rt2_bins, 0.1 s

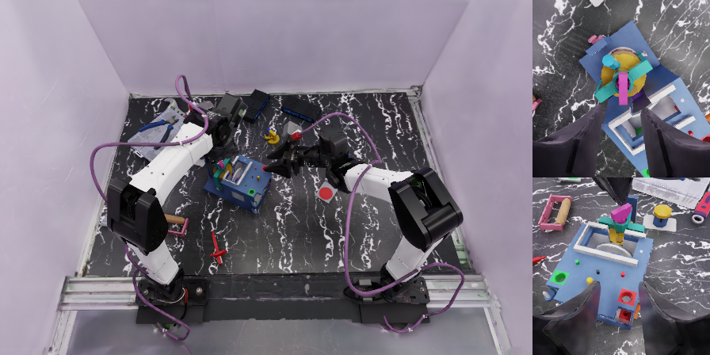R 328 28 175, 17 97 -14, 98 -18 -1, 36. L 344 173 180, 46 24 -85, 47 -88 0, 35. Camera -178 29 962, 50 1 -87, -1 -100 -1

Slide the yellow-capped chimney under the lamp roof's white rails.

0 129 127 130 128 128 127 147 127 129 129 128 128 129 146
